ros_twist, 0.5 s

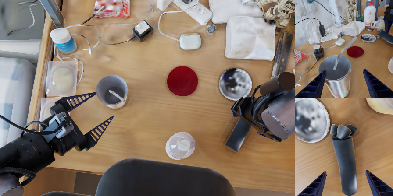R 287 -240 63, 4 7 -100, -46 -88 -8, 71. L 269 126 144, 68 -70 -24, -73 -69 -6, 68. Camera 144 0 1119, 16 2 -99, 13 -99 0

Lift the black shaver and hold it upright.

right_twist: {linear: {x: 0.003, y: 0.001, z: -0.036}, angular: {x: -0.05, y: 0.15, z: 0.07}}
right_gripper: {position: 0.075}
left_twist: {linear: {x: 0.000, y: 0.000, z: 0.000}, angular: {x: 0.00, y: 0.00, z: 0.00}}
left_gripper: {position: 0.068}
